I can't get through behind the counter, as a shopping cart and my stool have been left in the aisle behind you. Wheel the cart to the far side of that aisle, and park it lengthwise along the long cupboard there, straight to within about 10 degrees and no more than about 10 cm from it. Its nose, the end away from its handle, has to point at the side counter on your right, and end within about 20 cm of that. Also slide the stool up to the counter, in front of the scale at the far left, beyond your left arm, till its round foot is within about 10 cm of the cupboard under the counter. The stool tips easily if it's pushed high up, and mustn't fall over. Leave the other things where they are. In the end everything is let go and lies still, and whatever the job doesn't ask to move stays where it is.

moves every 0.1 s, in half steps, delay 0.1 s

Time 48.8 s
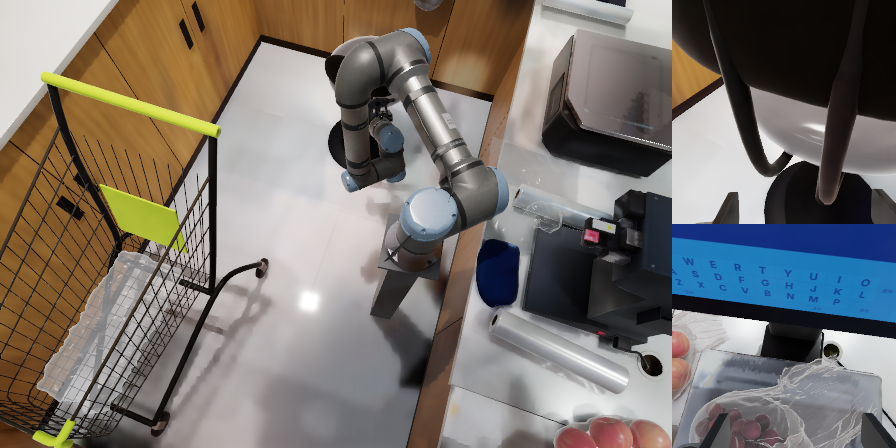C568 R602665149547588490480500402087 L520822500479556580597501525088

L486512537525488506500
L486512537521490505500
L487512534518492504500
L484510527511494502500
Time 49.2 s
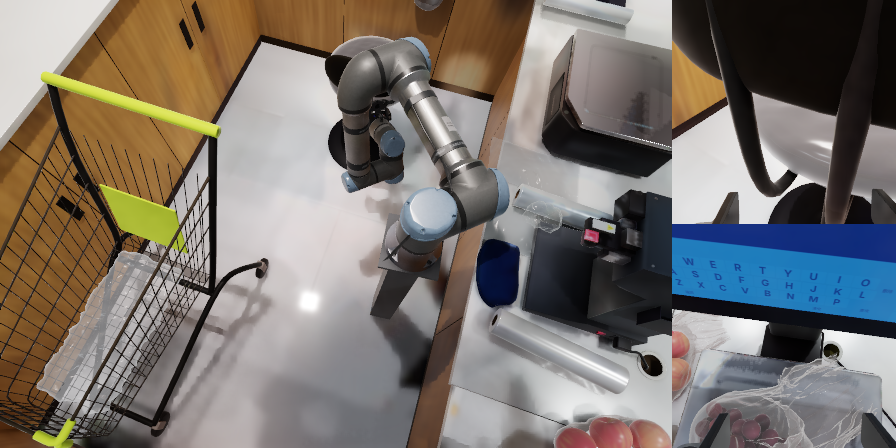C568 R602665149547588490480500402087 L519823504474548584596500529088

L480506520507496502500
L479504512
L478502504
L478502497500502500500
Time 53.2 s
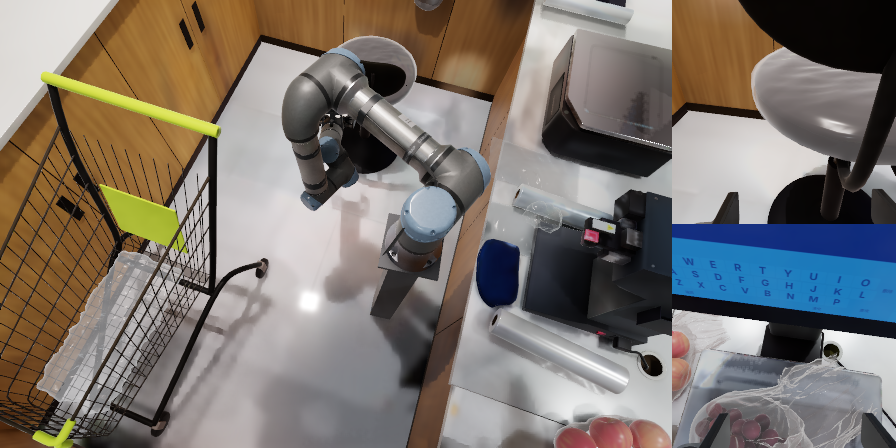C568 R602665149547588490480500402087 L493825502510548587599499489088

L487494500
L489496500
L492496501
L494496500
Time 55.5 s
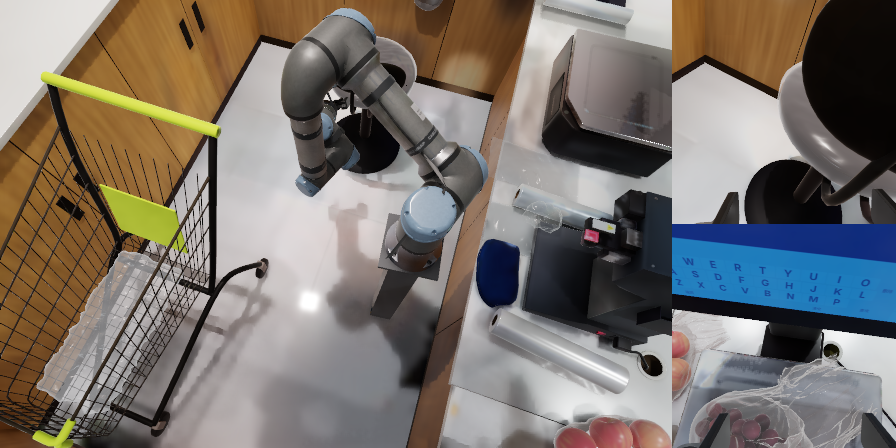C568 R602665149547588490480500402087 L487799493508561579595471513088

L501384485468462465500
L503386490466462465500
L507390495465460468500
L511394500463460469500
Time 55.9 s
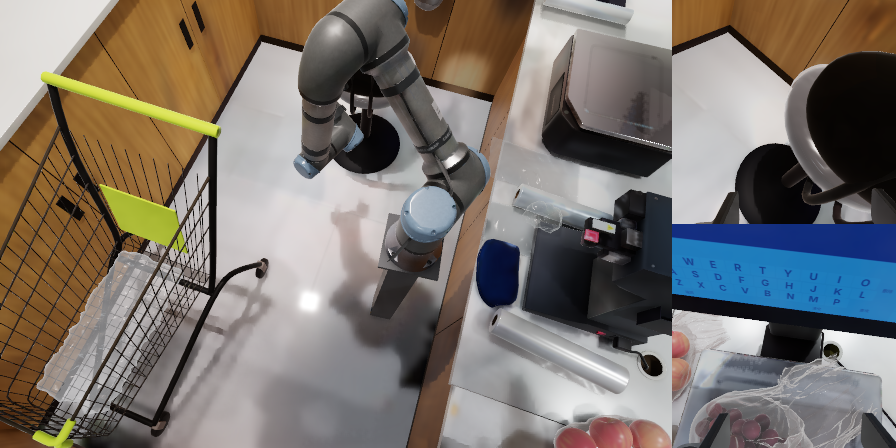C568 R602665149547588490480500402087 L486784491506570571586460532088

L518402508463458473500
L524406515463458475500
L532416523462458478500
L540424528460458478500
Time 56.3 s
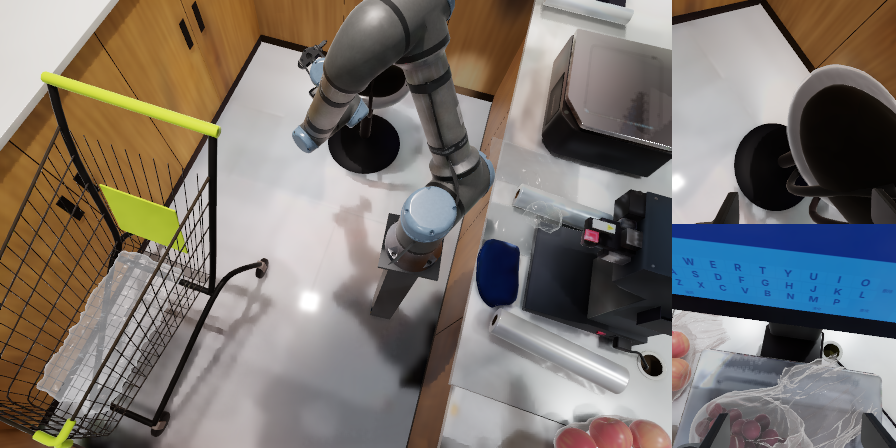C568 R602665149547588490480500402087 L488772492503580560574457552088

L542438529464462483500
L542452527466468487500
L541462526471472489500
L538472522474476492500
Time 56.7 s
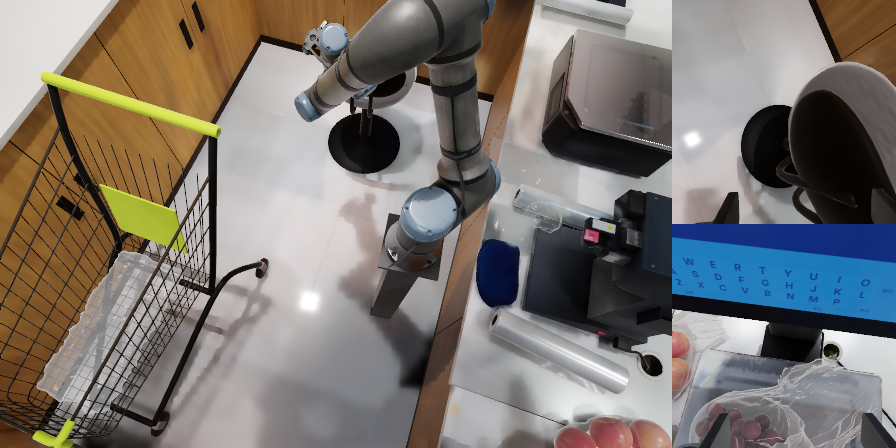C568 R602665149547588490480500402087 L492765495502587549562460568088

L538478522476478494500
L538480522476480494500
L540482522476480494500
L538484522476480494500
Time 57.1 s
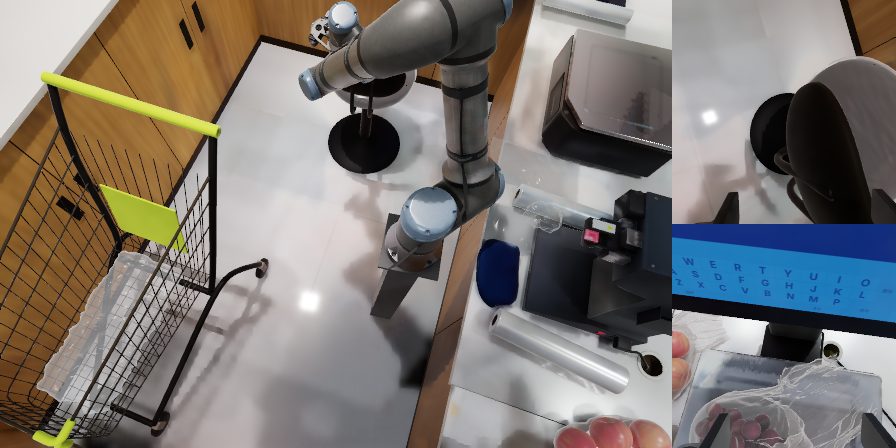C568 R602665149547588490480500402087 L496762497500592539553466578088

L540486522477480495500
L540488522477480495500
L542490521477480495500
L541492519477482495500
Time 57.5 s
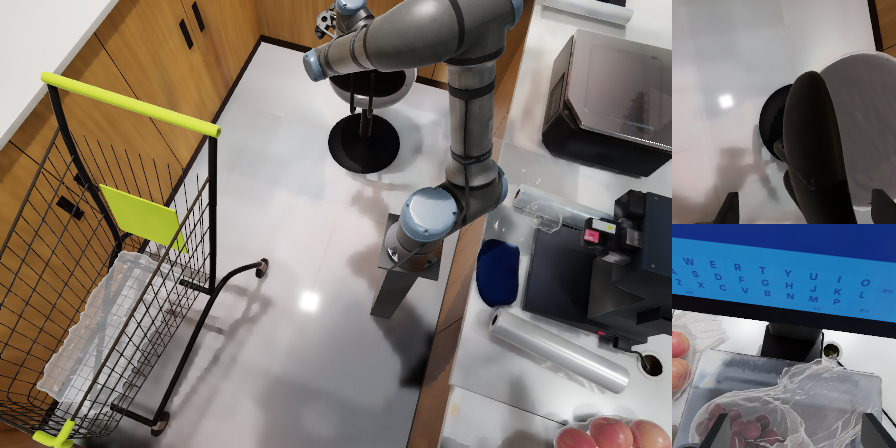C568 R602665149547588490480500402087 L501760500499596529544474586088

L533496514482486496500
L533498514482488498500
L530498513484488497500
L530498513484488497500
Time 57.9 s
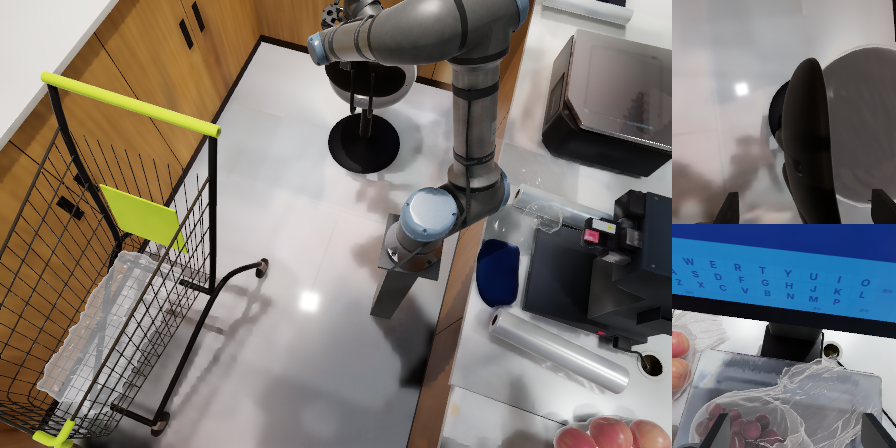C568 R602665149547588490480500402087 L505759502499597522539480590088

L530498513484488497500
L527498511484488497500
L527498509484488497500
L522498509487490498500
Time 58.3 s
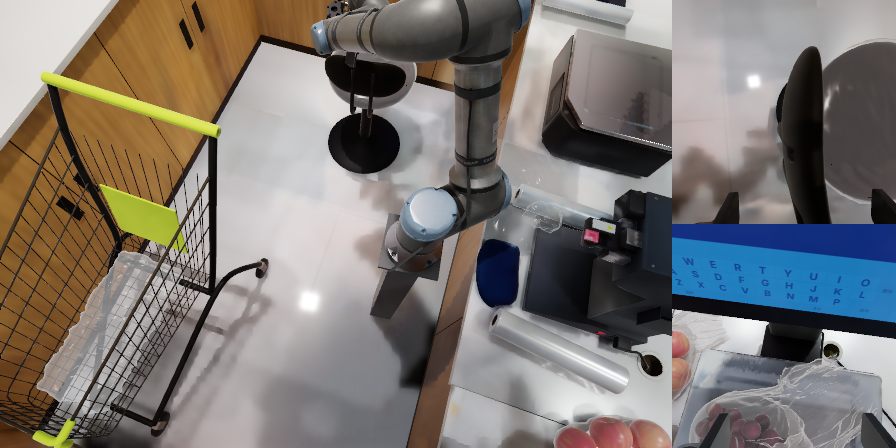C568 R602665149547588490480500402087 L509758504499599515533486593088

L520498508489492498500
L520500508491492499500
L517500507491494499500
L517500507491494499500
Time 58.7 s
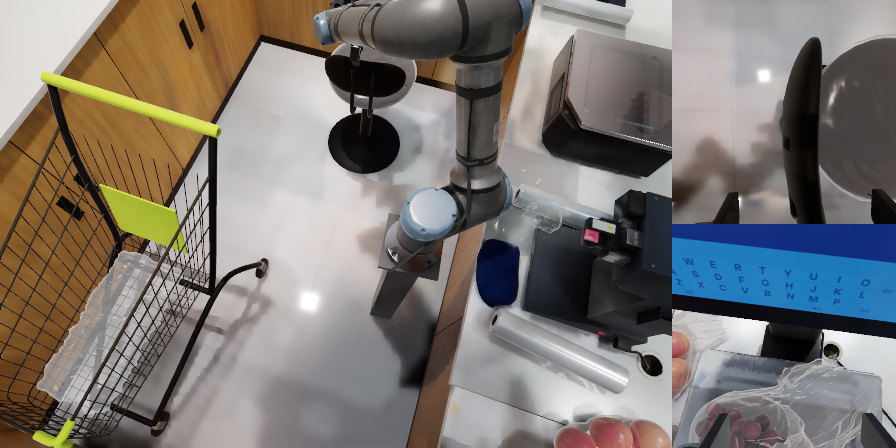C568 R602665149547588490480500402087 L511758505500599510530490595088

L517500505491494499500
L515500505491494499500
L514500503493494498500
L512502504494496500500
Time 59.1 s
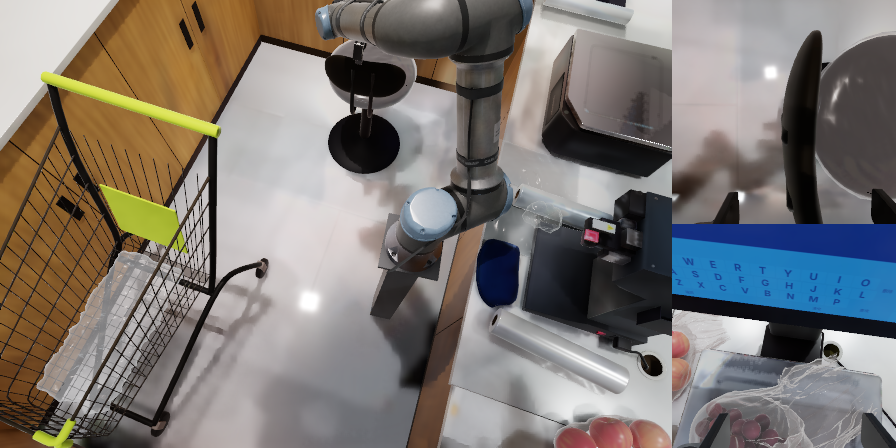C568 R602665149547588490480500402087 L513757505500600507527493596088

L510502505494496500500
L510502503496496499500
L510502503496496499500
L510502503496496499500
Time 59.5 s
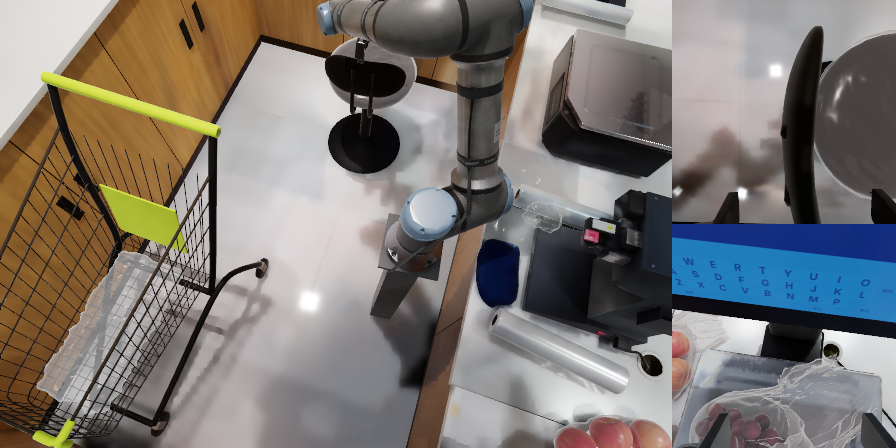C568 R602665149547588490480500402087 L514757506500600505525495597088

L510502503496496499500
L510502503496498499500
L510502503496498499500
L510502503496498499500
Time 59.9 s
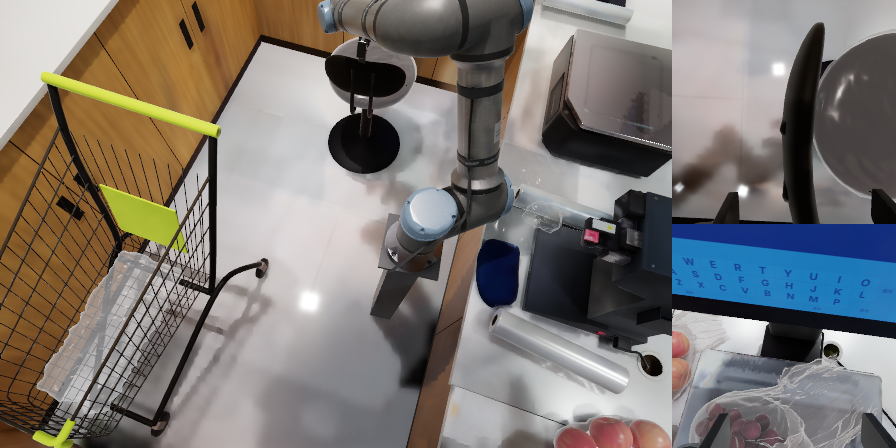C568 R602665149547588490480500402087 L515757506500600504524496597088

L510502503496498499500
L508502504493496498500
L508502504496498499500
L505502502
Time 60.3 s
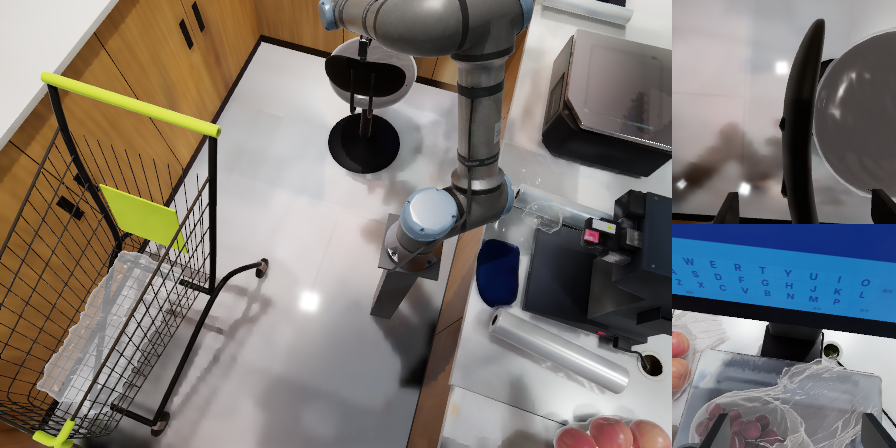C568 R602665149547588490480500402087 L516757506500600502523498597088

L505502502
L503502501
hold
hold
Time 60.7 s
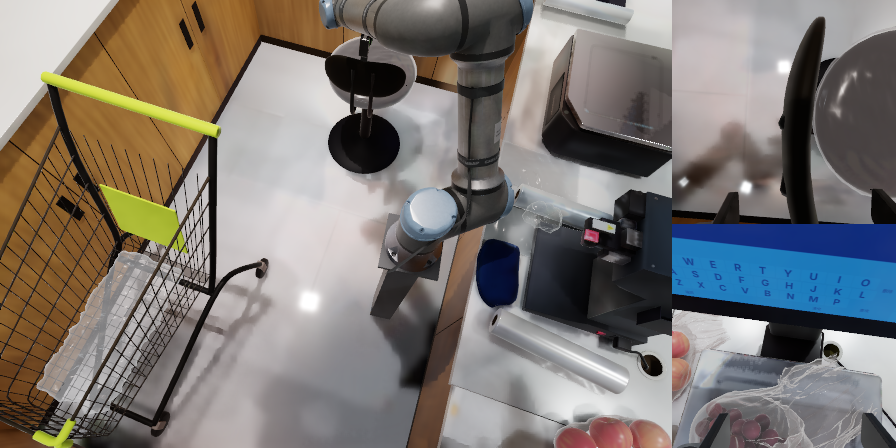C568 R602665149547588490480500402087 L517757506500600501522499597088

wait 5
L500512500500500500493
L500524500500500500493
L500536500500500500493
L500544500
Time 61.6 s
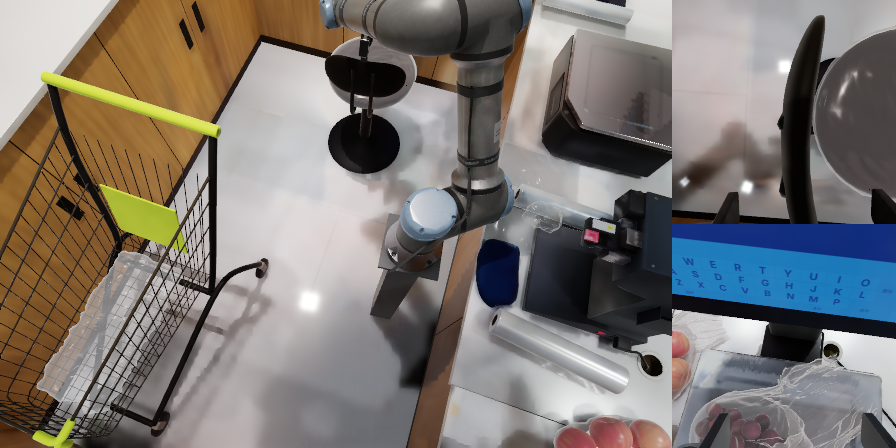C568 R602665149547588490480500402087 L517758507500600501522499597086

L501546497
L501544497
L501540497
L502536499
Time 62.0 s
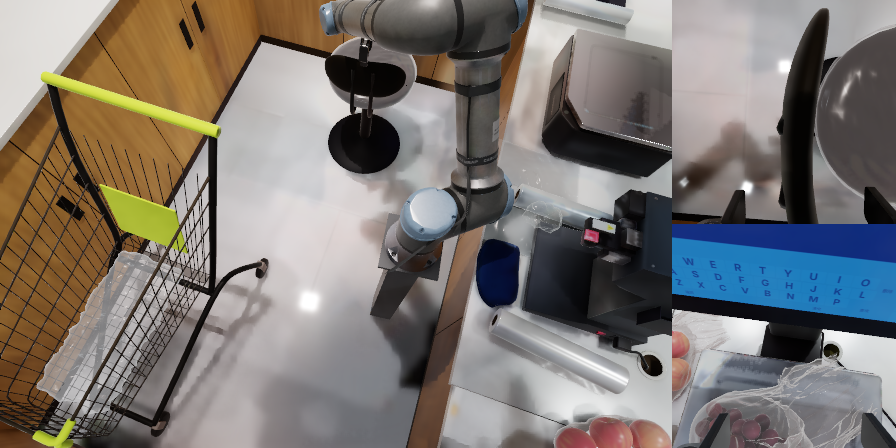C568 R602665149547588490480500402087 L517763507500600501522499597081

L500534500500500500490
L500530500500500500490
L500528500500498500490
L501526497
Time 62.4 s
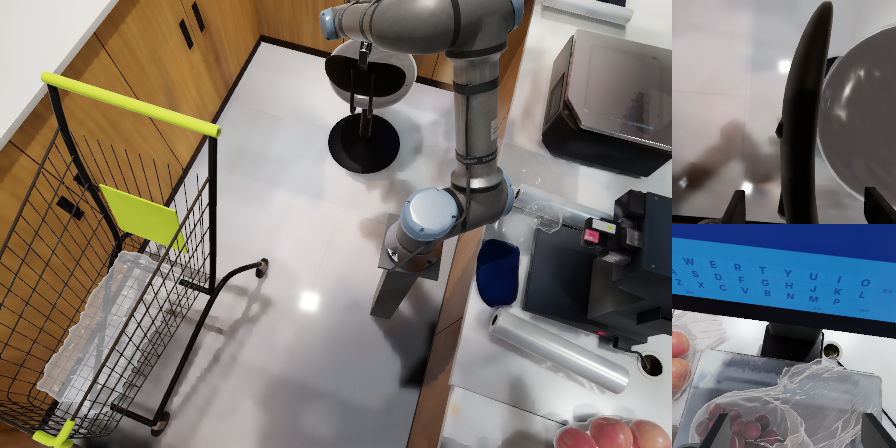C568 R602665149547588490480500402087 L517767507500600501522499597078

L501524497
L501522497
L501520497
L499518498
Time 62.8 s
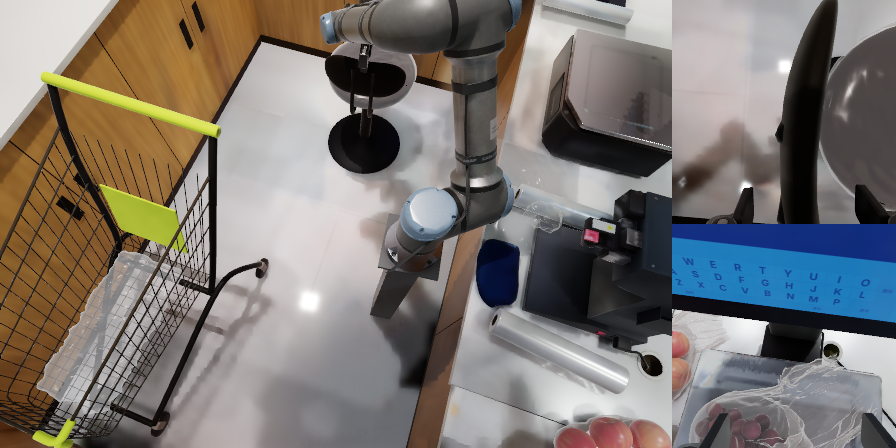C568 R602665149547588490480500402087 L517770507500600501522499598071

L500516500
L500514500
L500514500
L501512497
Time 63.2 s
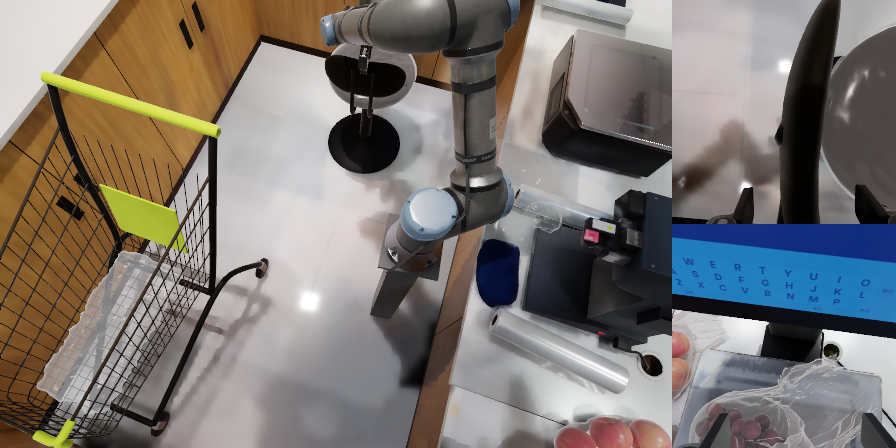C568 R602665149547588490480500402087 L517771507500600501522499598071

L501512497
L501510497
L501510497
L499510498
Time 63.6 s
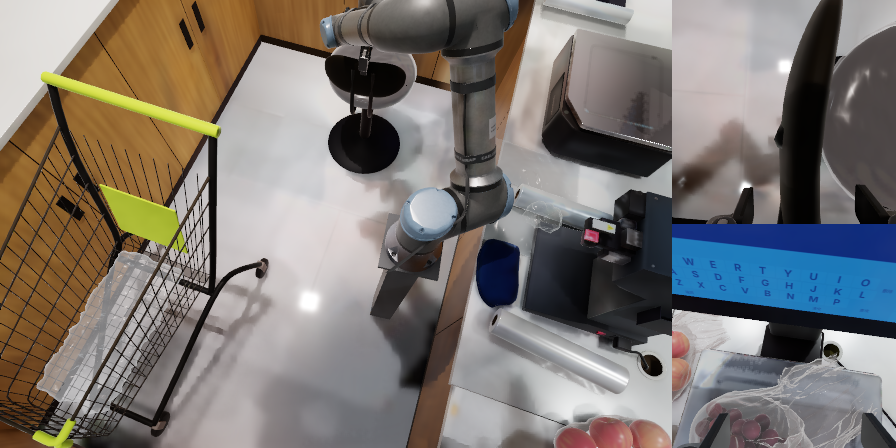C568 R602665149547588490480500402087 L517773507500600501521499598071

L499510498
L500510500
L500510500
L501510497
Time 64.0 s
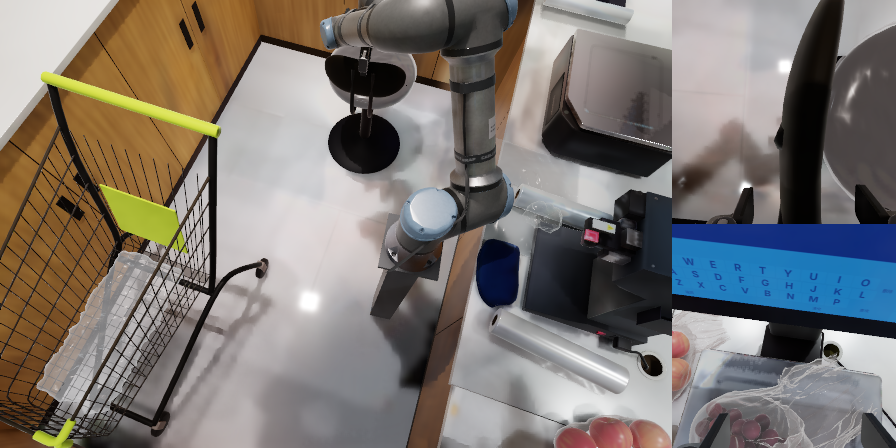C568 R602665149547588490480500402087 L517773507500600501521499598071

L501510497
L501508497
L501506497500500500460
L500504500500500500460
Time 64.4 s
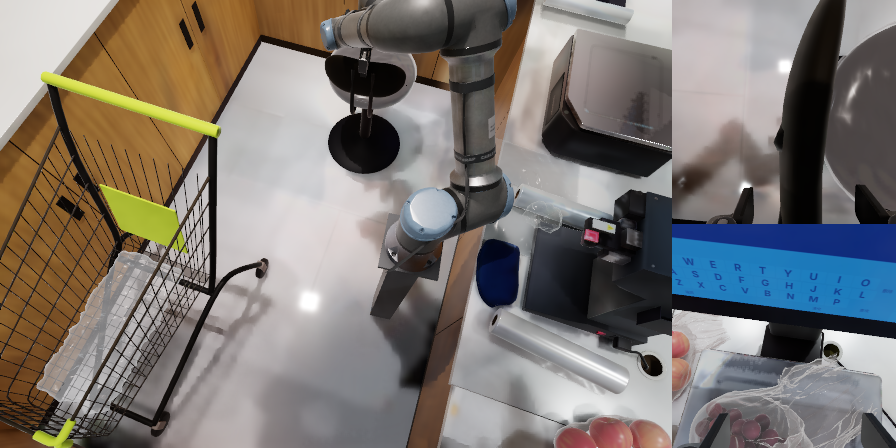C568 R602665149547588490480500402087 L517775507500600501521499598071

L500504500500500500460
hold
L500502500500500500460
L500502494497500499467
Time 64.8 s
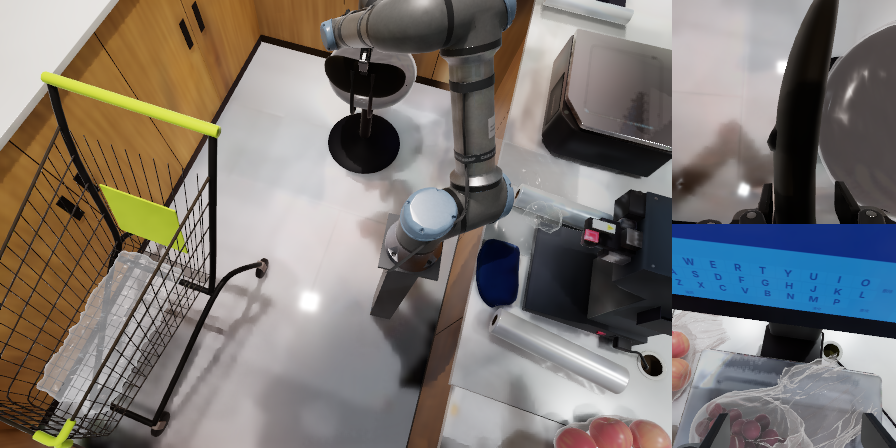C568 R602665149547588490480500402087 L517775507500600502522498598044

L500502494497500499470
L500502494497500499470
L500502494497500499470
L500502494
L501502496
L501502496
L501502496
L501502496
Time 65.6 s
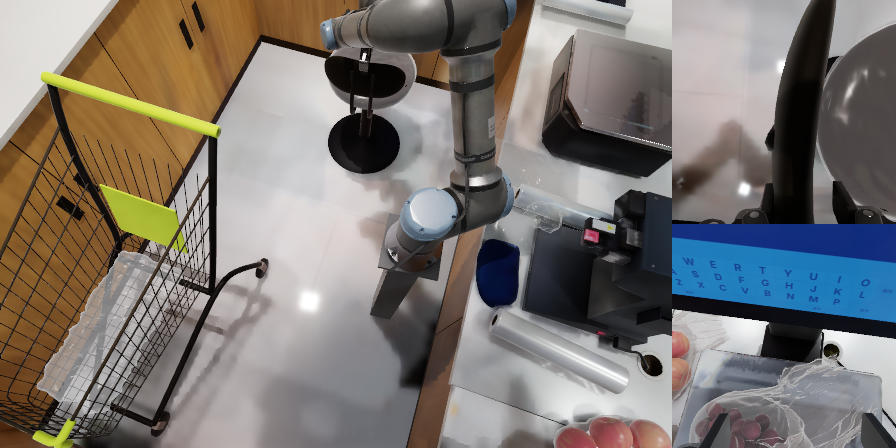C568 R602665149547588490480500402087 L517775507500600501522499598043

L501502496
L501502496
L501502496
L501502496
L501502496
L501502496
L501502496
L500502500
L500502506497502499490
L497502503497504499490
L494502500
L487502494498508501490
L480502490500510500490
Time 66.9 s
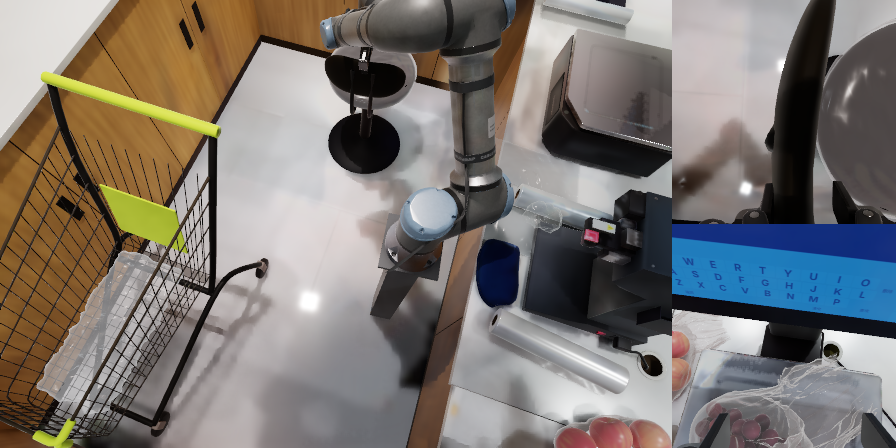C568 R602665149547588490480500402087 L517775508500600501522499597043

L471502485500512500490
L500500500500500500490
L500500500
L507490502
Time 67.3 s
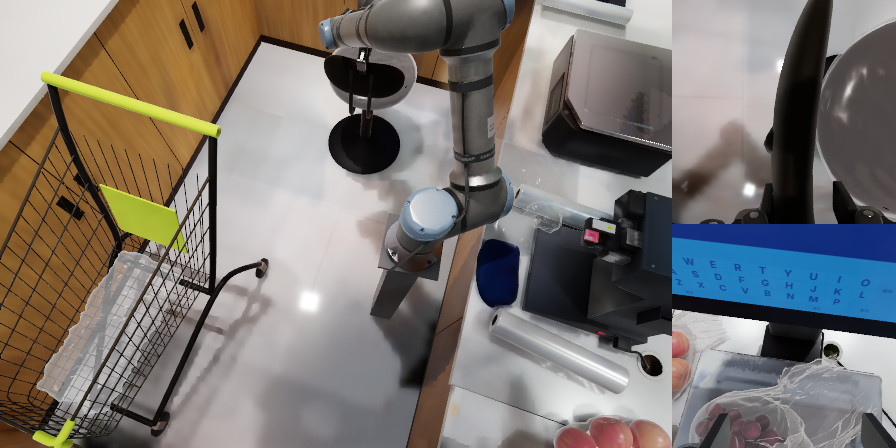C568 R602665149547588490480500402087 L516775508500600501526499597043

L510488503
L507486502
L505488502
L503488503
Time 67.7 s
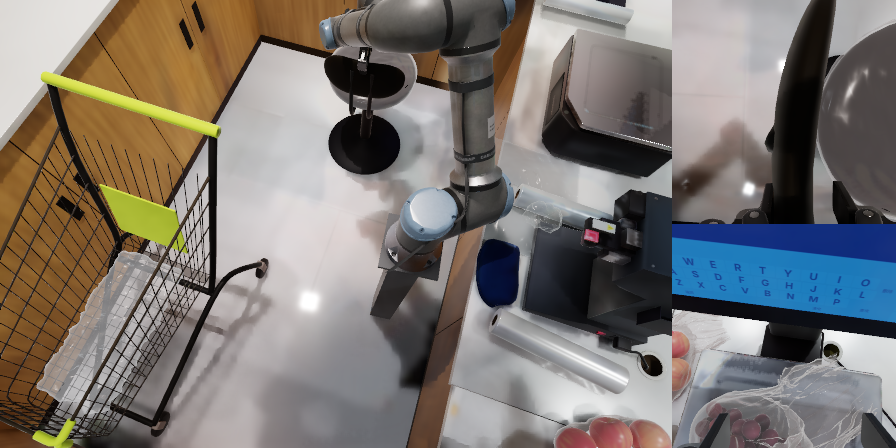C568 R602665149547588490480500402087 L516775507500600500524500597043

L499488504
L499488504
L499488504
L499488504502502499540
L500488506502502499540
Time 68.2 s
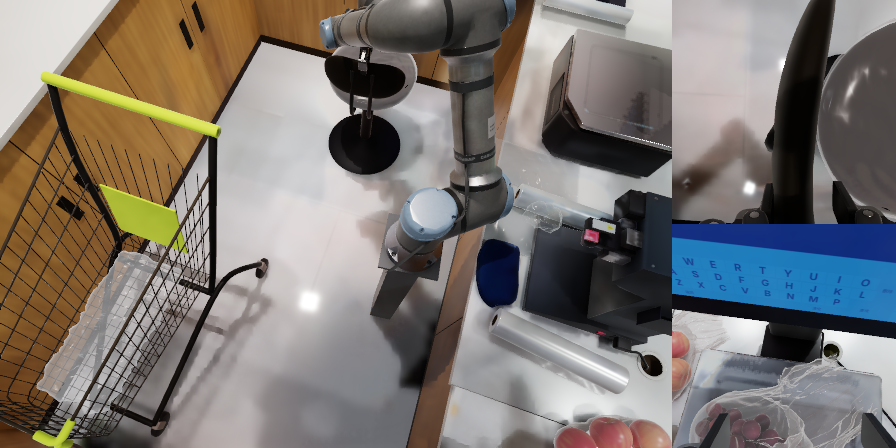C568 R602665149547588490480500402087 L517774507500600500524500597043

L500490506502502499540
L500490506502500499540
L499490504503500501540
L499492503501500502525
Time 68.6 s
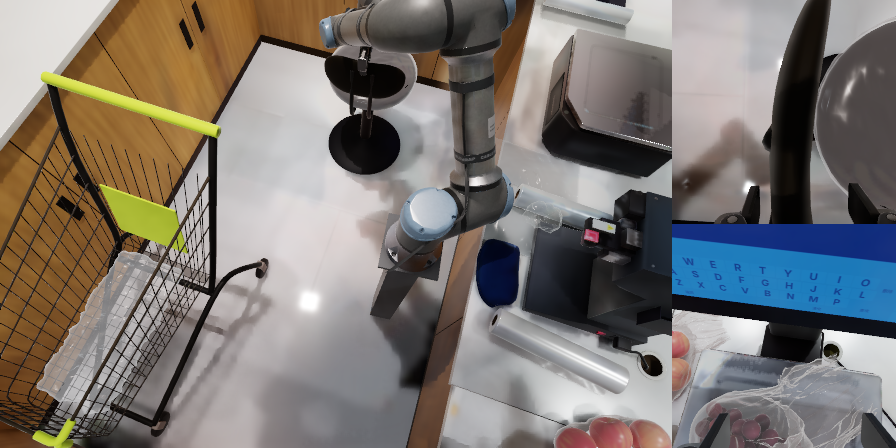C568 R602665149547588490480500402087 L517774508501600500525499597071

L499494503501500502510
L498498501500500500506
hold
hold
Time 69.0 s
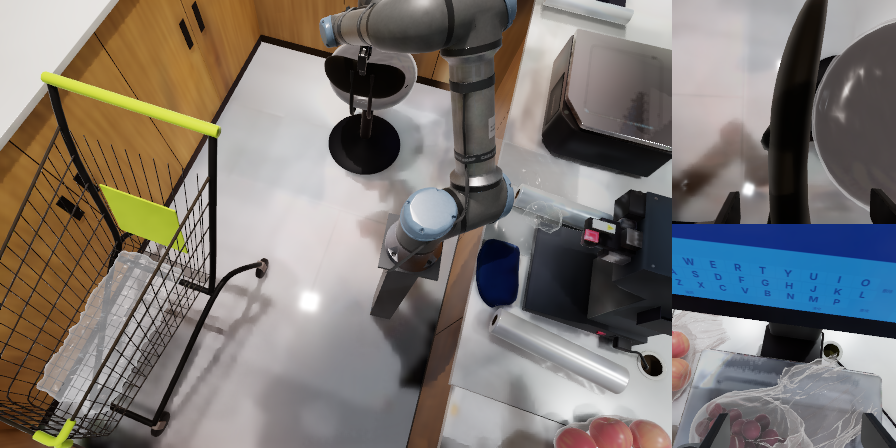C568 R602665149547588490480500402087 L517773508500600501525499597087

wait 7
L508502497500506500500
L512502498500512500500
L518504496500516500500
L521504494500518500500
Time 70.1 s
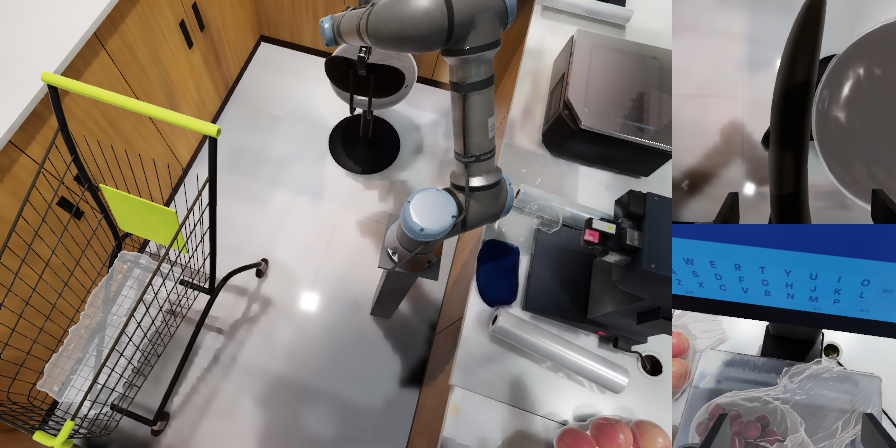C568 R602665149547588490480500402087 L517773508501600501526499596088

L521504494501518502500
L519502495501518502500
L516500498501516502500
L514498497501514502500
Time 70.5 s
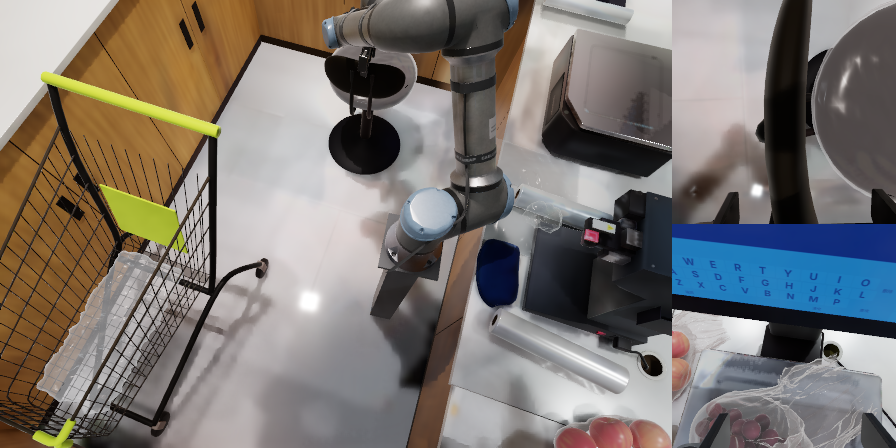C568 R602665149547588490480500402087 L519774507501600501533499594088

L514498497500512500500
L512498498500512500500
L512498498500512500500
L512498498500512500500
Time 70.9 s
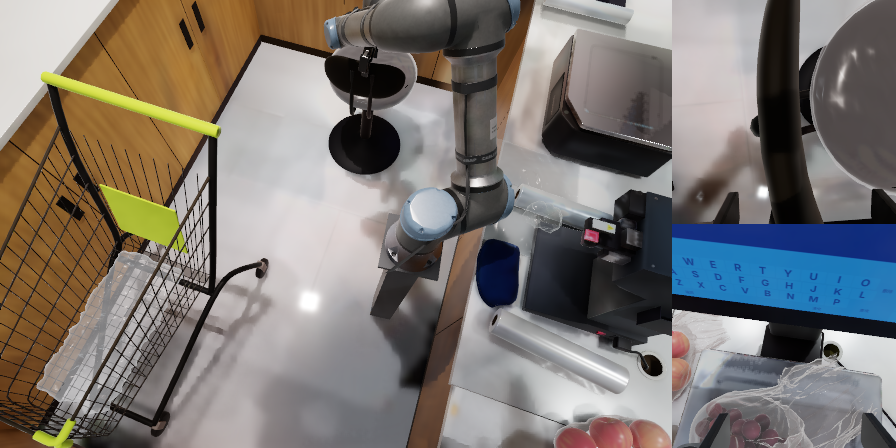C568 R602665149547588490480500402087 L520774507500600501538499593088

L512498498502510499500
L512498498502510499500
L512498498502510499500
L510498498501510502500
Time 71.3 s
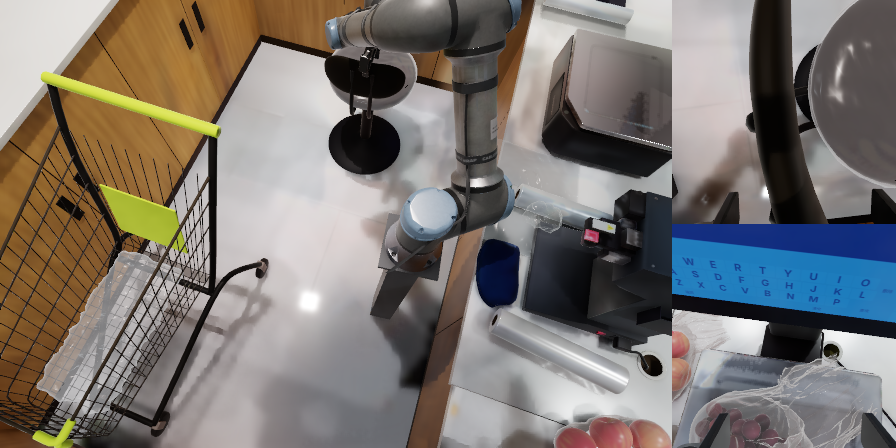C568 R602665149547588490480500402087 L521774506501600501543499591088

L510498498501510502500
L510498498501508502500
L510498498500508500500
L510498498500508500500
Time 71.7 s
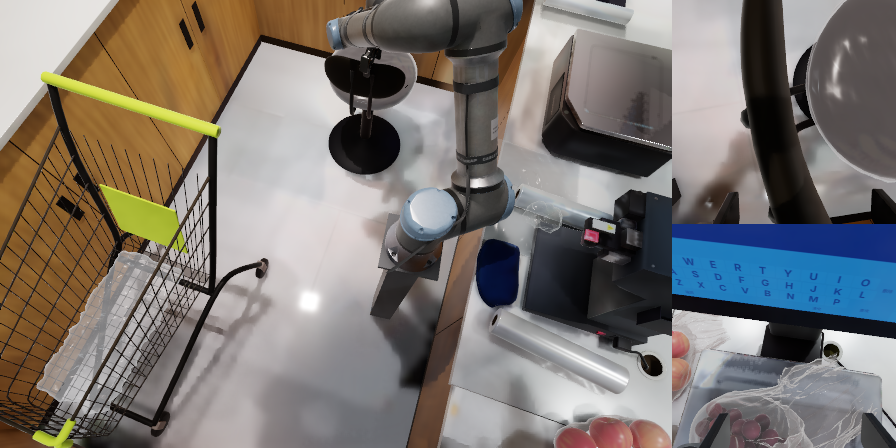C568 R602665149547588490480500402087 L522774506501600501546499589088

L510498498500508500500
L508498499500546500500
L508496499500582500500
L506496500501592502500
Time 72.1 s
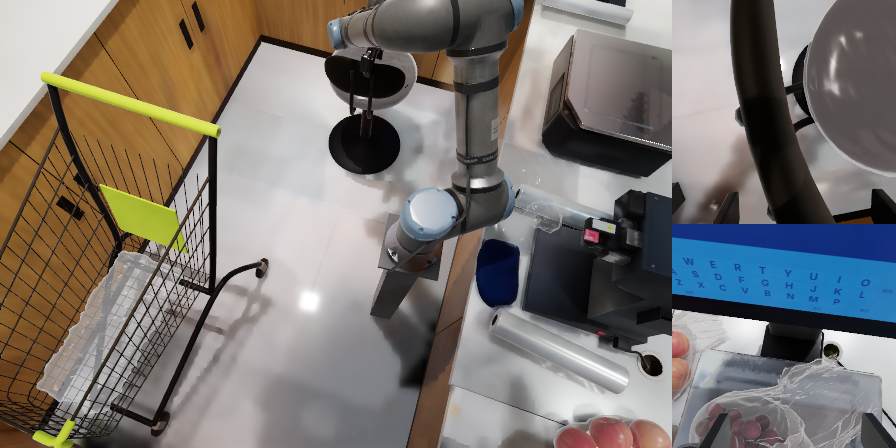C568 R602665149547588490480500402087 L523775506501600501552499585088

L504496499501592502500
L504496499501568502500
L502496499500544500500
L502496499500524500500
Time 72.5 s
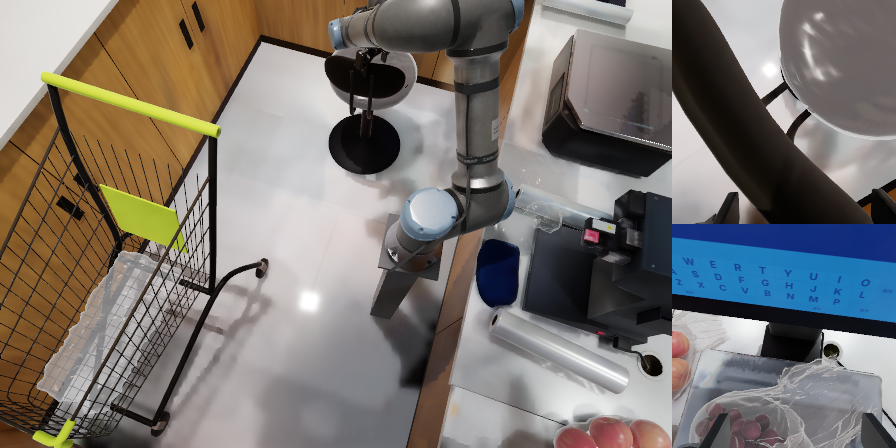C568 R602665149547588490480500402087 L524775506501600500579499561088

L502498499500512500500
L503498501
L501496502
hold
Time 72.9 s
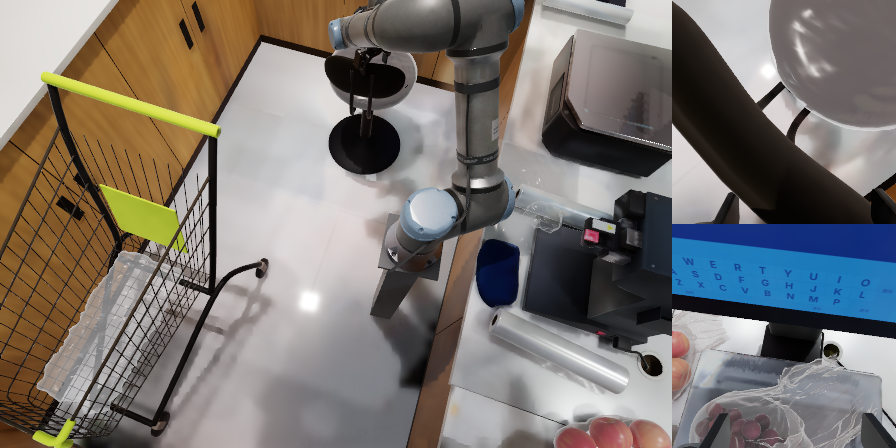C568 R602665149547588490480500402087 L524775506501600500584499555088

hold
hold
hold
hold
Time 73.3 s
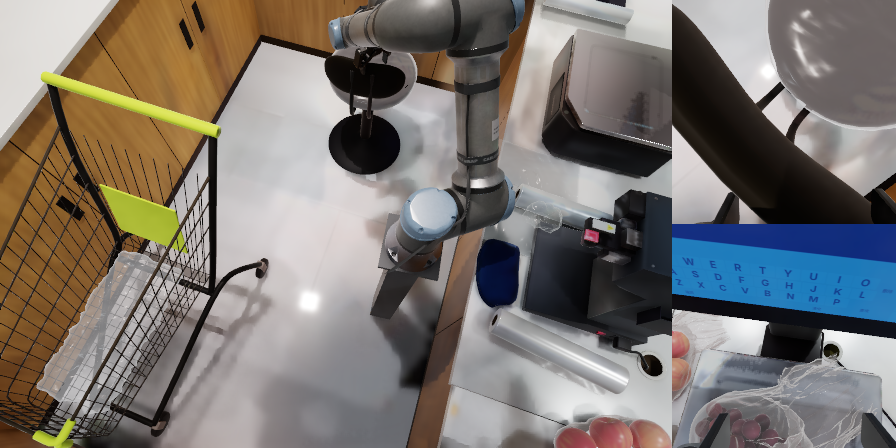C568 R602665149547588490480500402087 L524774506501600500584499554088

hold
L500502500500506500500
L500504500500512500500
L500504500500516500500
L500506500500516500500
L499506498500514500500
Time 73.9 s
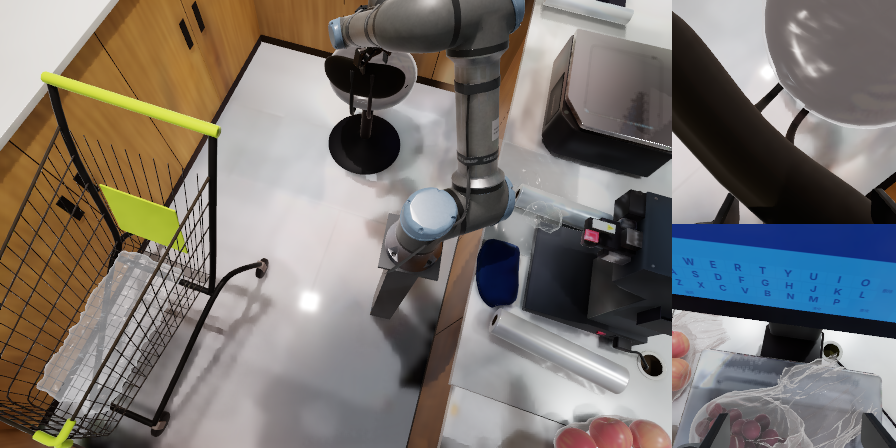C568 R602665149547588490480500402087 L524774506501600500585499552088

L497508497500512500500
L494506496500510500500
L494506494500508500500
L489506493500508500500
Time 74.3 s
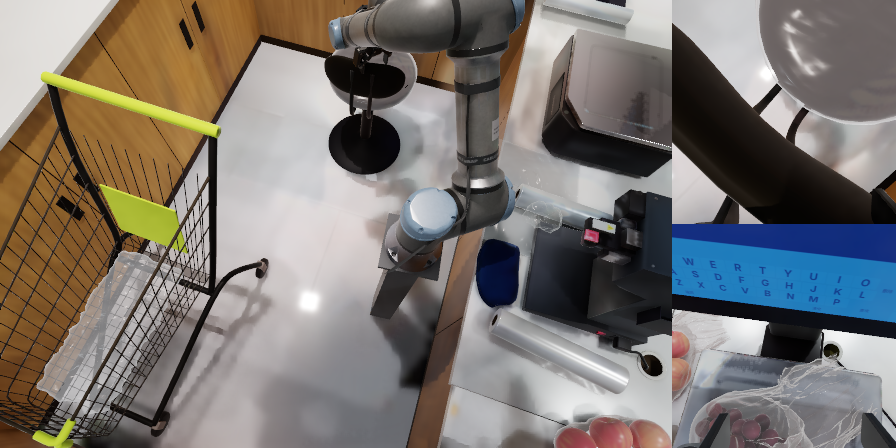C568 R602665149547588490480500402087 L524774506501600500588499547088

L486504490500508500500
L476502485500512500500
L468504482500516500500
L470504483500514500500
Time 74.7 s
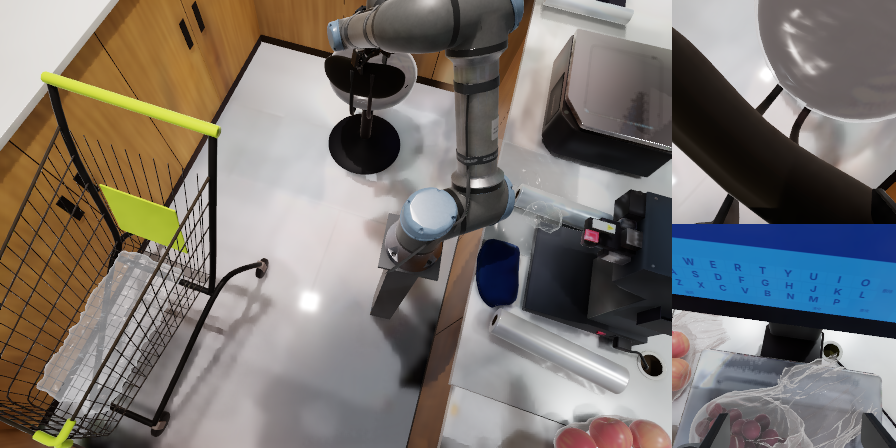C568 R602665149547588490480500402087 L522774505501600501590499544088

L467506480500516500500
L462508478500518500500
L467508480498514501500
L465508479498516501500
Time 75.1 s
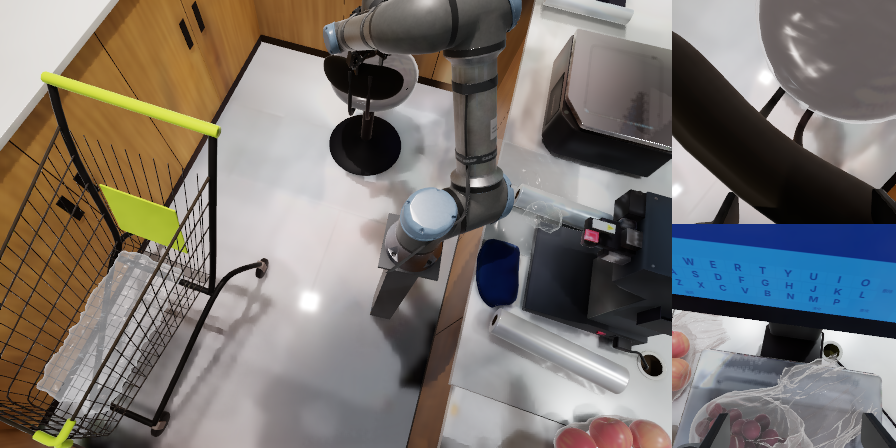C568 R602665149547588490480500402087 L519774504501600501592499538088

L462506478498518501500
L467504480498514501500
L463504479498516501500
L461504480498518501500
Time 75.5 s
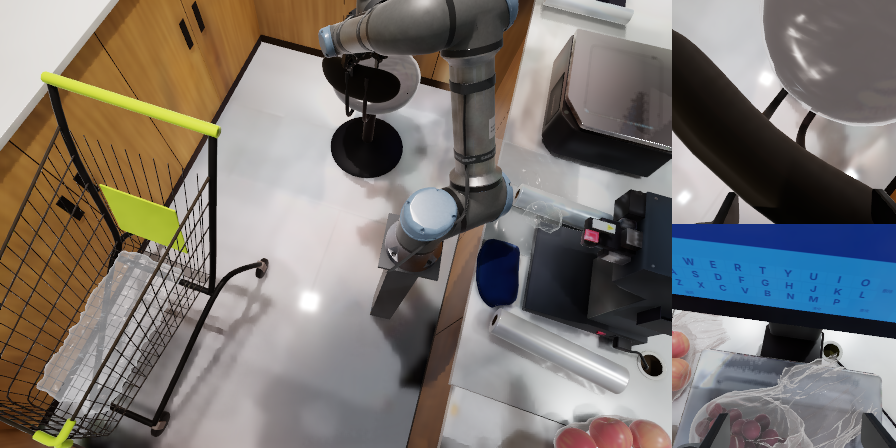C568 R602665149547588490480500402087 L515775502501600501595499532088

L467504484500514500500
L464504483500516500500
L465504485500516500500
L465502485498514501500
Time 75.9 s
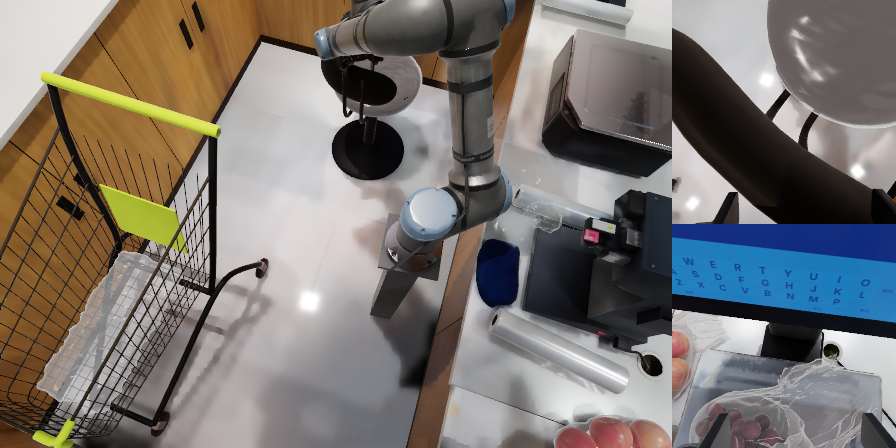C568 R602665149547588490480500402087 L511774501501600501597499525088

L465502485498514501500
L467502486498514501500
L467502486497514499500
L470504487497512499500
